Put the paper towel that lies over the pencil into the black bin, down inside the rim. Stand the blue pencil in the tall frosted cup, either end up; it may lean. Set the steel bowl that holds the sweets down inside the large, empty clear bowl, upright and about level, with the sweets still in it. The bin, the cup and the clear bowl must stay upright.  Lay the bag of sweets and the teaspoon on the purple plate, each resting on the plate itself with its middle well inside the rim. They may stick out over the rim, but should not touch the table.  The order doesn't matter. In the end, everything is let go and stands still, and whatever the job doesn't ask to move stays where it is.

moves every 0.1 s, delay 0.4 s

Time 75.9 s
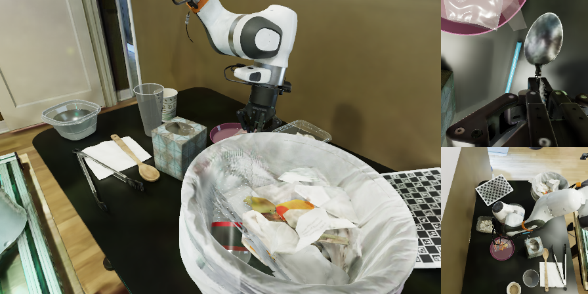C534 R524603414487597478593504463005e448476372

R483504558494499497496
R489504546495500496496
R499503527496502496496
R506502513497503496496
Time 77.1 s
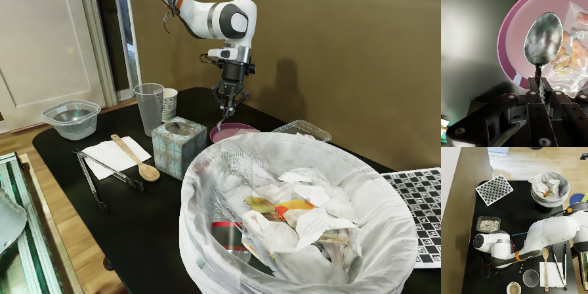C534 R510603446488595470595502469005e442492386

hold
hold
hold
hold
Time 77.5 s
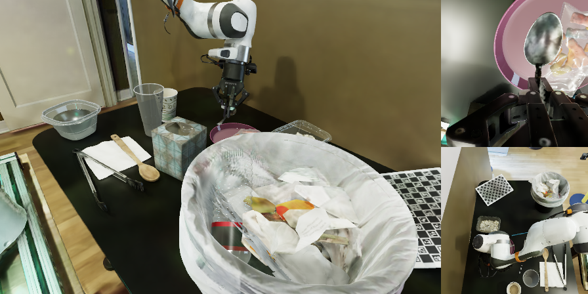C534 R511603446489594469594500467005e442493386

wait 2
R499511500
R499522500500501500496
R500533500
R501540501501502499496
R504539503e499527509
R504535504e497526509
R506526505
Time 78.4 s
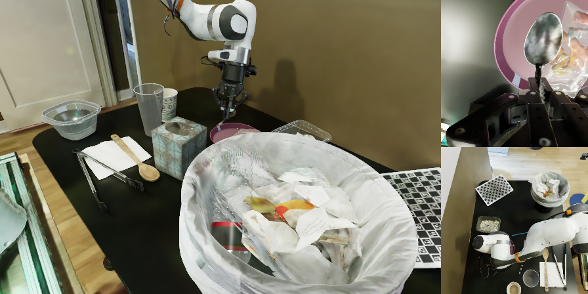C534 R510606445488594468594501466005e442495387

R506520506501498498496
R506515505502497499496
R507512504502497499496
R507508503502497499496e497509504
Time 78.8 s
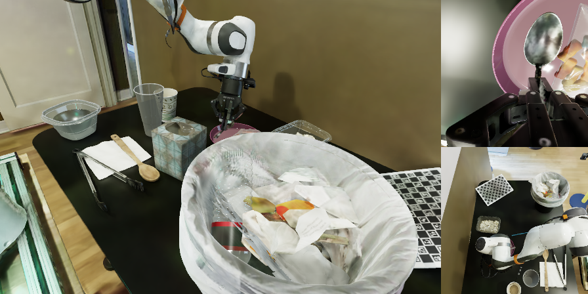C534 R509617445487594468593501463005e442501389

R507506503502497499496e496507504
R506504503502497499496
R505503503501497499496
R504503502501497499496
